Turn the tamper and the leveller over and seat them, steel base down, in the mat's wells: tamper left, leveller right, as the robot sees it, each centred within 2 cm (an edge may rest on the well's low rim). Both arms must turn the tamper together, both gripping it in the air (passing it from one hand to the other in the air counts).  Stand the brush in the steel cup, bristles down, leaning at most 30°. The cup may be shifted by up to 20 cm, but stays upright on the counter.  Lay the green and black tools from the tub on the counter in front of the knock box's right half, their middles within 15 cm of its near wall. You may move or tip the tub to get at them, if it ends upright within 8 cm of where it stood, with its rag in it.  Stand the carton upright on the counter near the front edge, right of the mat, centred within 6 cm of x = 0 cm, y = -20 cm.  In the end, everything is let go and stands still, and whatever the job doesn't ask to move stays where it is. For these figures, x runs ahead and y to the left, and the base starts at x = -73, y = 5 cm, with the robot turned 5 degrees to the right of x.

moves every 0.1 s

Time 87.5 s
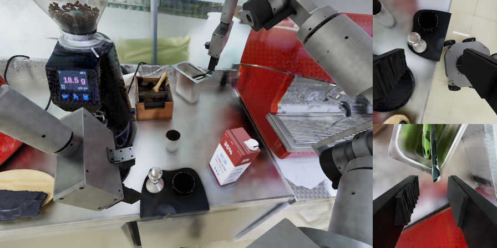C545 R542590432501599515535486592037e554503353 L484593295540590516538500408072e386540269 E470548

Re501500501
hold
hold
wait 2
R501505503500497500500
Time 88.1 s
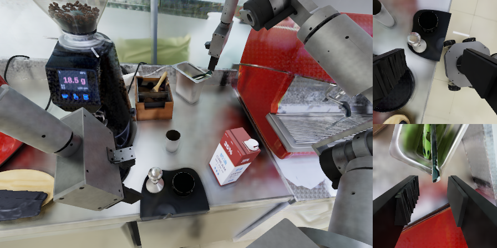C545 R542591432500599514534486593037e555503353 L484593295540590516538500408072e386540269 E470548

R501511505500495500500
R502512504500495499500
R502513502
R501514501
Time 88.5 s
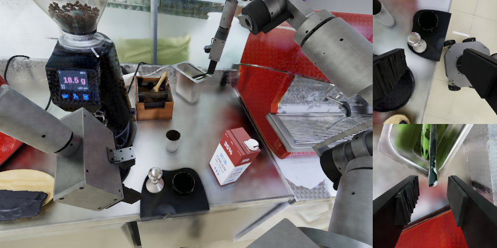C545 R542595434500599515528485595037e555506355 L484593295540590516538500408072e386540269 E470548

R500514502
R500514502
R500510501
R500504500
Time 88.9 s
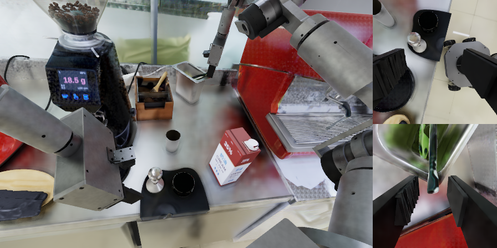C545 R542600435501599515528486595037e555508356 L484593295540590516538500408072e386540269 E470548

hold
R501500500500500500464
R501500500500500500464
R500500500500500500488
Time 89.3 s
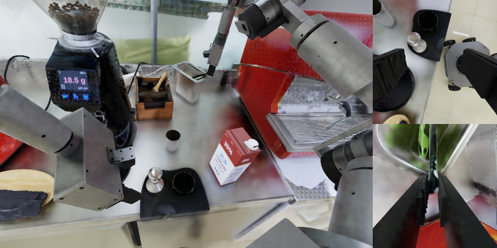C545 R542600435500599515528486595012e555508356 L484593295540590516538500408072e386540269 E470548

R500500500500500500489
R500500500500500500489
R500482494
R500463488
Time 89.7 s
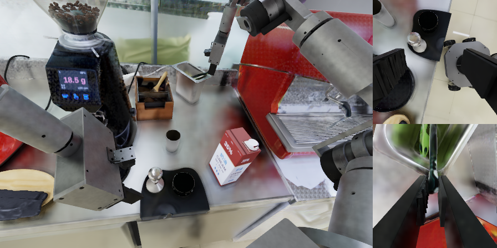C545 R543596433500599514528486595012e555505355 L484593295540590516538500408072e386540269 E470548

R500456487
R499457487
R499466483498497504490
R501476481496494506490
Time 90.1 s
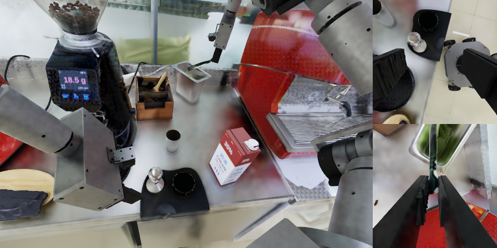C545 R542580426497599513525489596012e558495348 L484593295540590516538500408072e386540269 E470548

R502479479495493506490
R501479479495493507490
R501479479496494507490
R501479480496494506490
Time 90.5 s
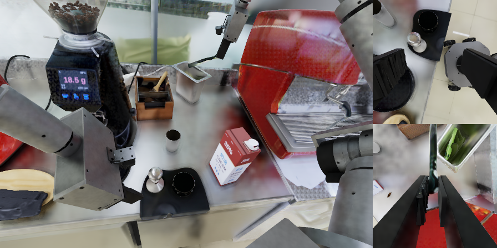C545 R543571416487599504516498599012e565488345 L484593295540590516538500408072e386540269 E470548

R501479480495493506490
R502480480495493507490
R501488488498497504490
R500497498
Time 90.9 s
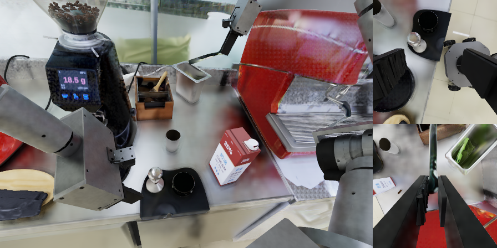C545 R544564410480598498509504600012e571485343 L484593295540590516538500408072e386540270 E470548

hold
hold
hold
R497503499499499501490e499502502
R489513497498496503490e497505505
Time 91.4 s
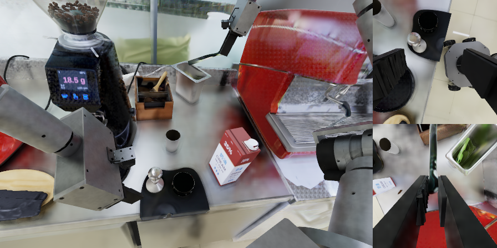C545 R542566410479598497507505600012e570486344 L484593295540590516538500408072e386540269 E470548

R480526493497492506490e494509508
R472537489496490509490e491514511
R467546486495490511490e488518514
R466553483494490513490e487522516
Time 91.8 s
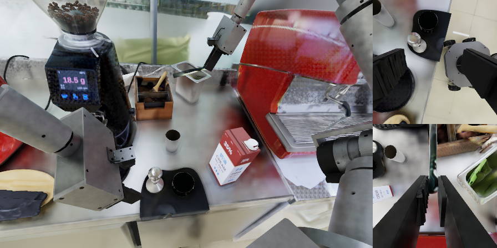C545 R530583405466593487490510599012e566492348 L484593295540590516538500408072e386540269 E470548

R468556481495491513490e487525517
R472558479496493512490e487526516
R477558478497495511490e488527515
R483556478497498510490e490527514
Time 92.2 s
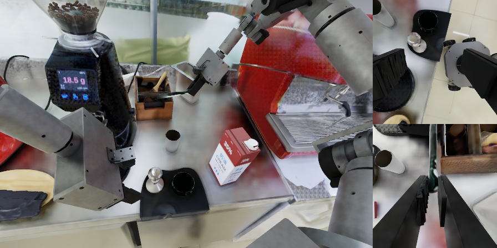C545 R518607397450584479478511597012e561503355 L484593295540590516538500408072e386540269 E470548

R489553479498499508490e491527513
R494548481499500505490e493524511
R499540482498501503490e495521509
R501530486e497516506
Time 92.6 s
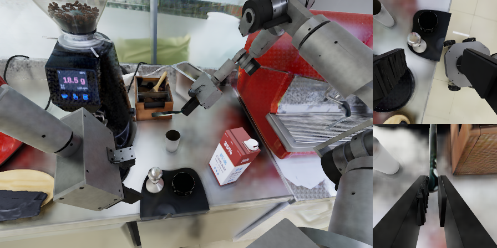C545 R515626389444580477477512597012e558512359 L484593295540590516538500408072e386540269 E470548

R501517492e498509503
R500506497e499503501
hold
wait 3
R500506500500500501490
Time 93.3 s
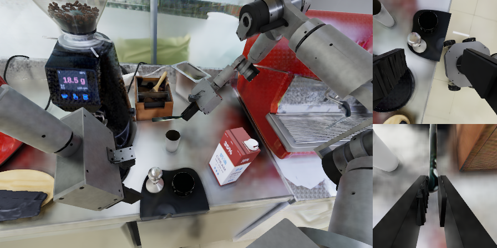C545 R516630387444580477477512597012e558515360 L484593295540590516538500408072e386540269 E470548

R500512500
R500514499
R500514500
R501514500
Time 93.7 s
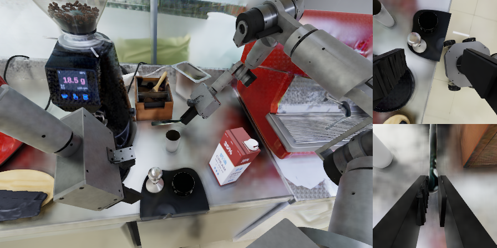C545 R515636387444579476477512597012e558519362 L484593295540590516538500408072e386540269 E470548

R501514500
R500513500501500500490
R500507499
hold
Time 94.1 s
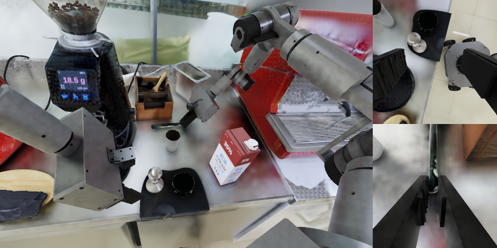C545 R515640387444580478477511597012e557522363 L484593295540590516538500408072e386540269 E470548

R500499500500500501519
R500499501500500501519
R501500501500500500507
hold
